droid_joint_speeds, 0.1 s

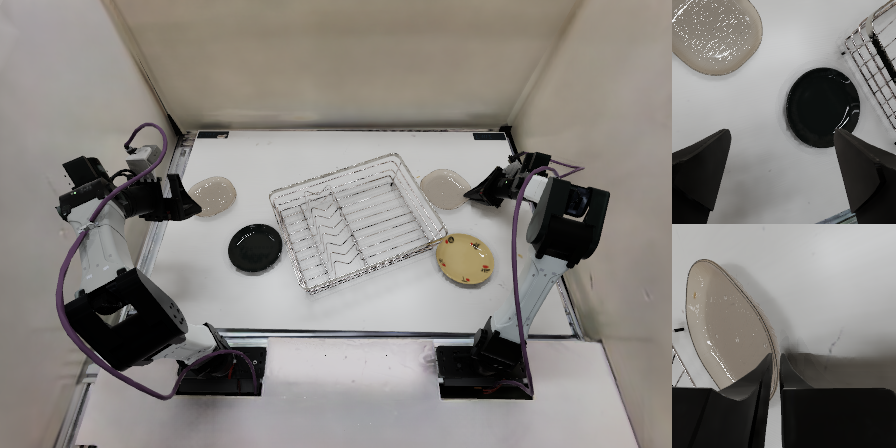R joints -21 126 81 -12 -37 22, 481 -379 19, 63 39 -67, -28 -69 -66, 4. L joints 35 82 73 -50 43 29, 320 399 205, 69 -35 -63, -24 -94 26, 85. Camera -120 23 855, 51 1 -86, 0 -100 -1

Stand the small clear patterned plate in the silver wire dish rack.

[0.00, 0.00, 0.00, -0.01, 0.00, 0.01, 1.00, 0.00, 0.00, 0.00, 0.00, 0.00, 0.00, 0.00]
